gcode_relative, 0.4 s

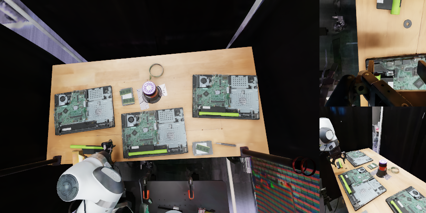R 291 327 97, 13 3 -99, 97 19 13, 70. Camera 424 58 861, 16 10 -98, 13 -99 -8

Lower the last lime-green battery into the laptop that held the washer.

G91 G1 X-6.0 Y47.6 Z-0.8 A0.0 B-0.1 C-1.2 S69.5
